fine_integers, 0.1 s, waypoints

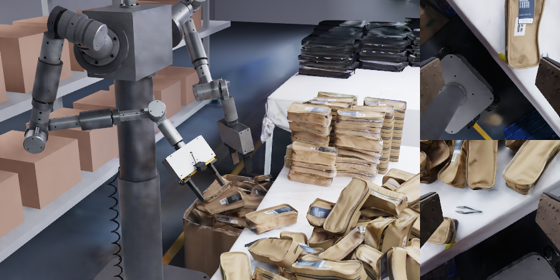R 382 -191 220, 67 -12 -73, -48 -82 -30, 78. L 419 28 223, 17 19 -97, 74 -67 0, 78. Base. Camera 860 -1546 911, -31 88 -34, 94 34 0
38227,-19137,21998,-26891,8920,-10973,7800,41927,2798,22345,-27549,-12206,-3526,7800,0,0,0

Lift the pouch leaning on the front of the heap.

38220,-19178,21982,-26844,8831,-11072,7800,41969,2870,22364,-27574,-12117,-3661,7800,960,-287,0
